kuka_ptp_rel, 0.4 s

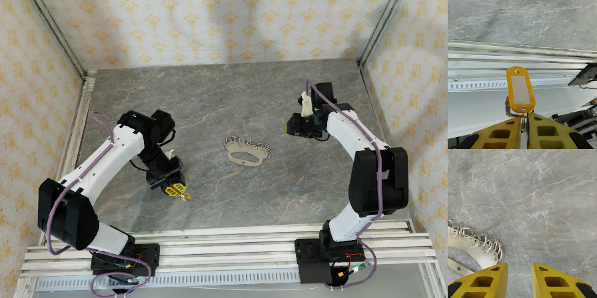R joints 4 93 64 -37 -16 11, 369 -233 103, 37 30 -88, 0 -95 -33, 17. L joints -24 85 71 -86 33 -40, 144 126 172, -39 -41 -83, 34 -90 28, 3. Camera -170 -3 975, 48 0 -88, -3 -100 -2

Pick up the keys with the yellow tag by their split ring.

R: PTP_REL {A1 0.44, A2 6.05, A3 4.87, A4 -6.07, A5 -4.52, A6 -2.28}
R: GRIP(14.6)
L: PTP_REL {A1 -4.24, A2 -2.29, A3 -3.85, A4 2.87, A5 4.85, A6 -2.73}
L: GRIP(0.0)
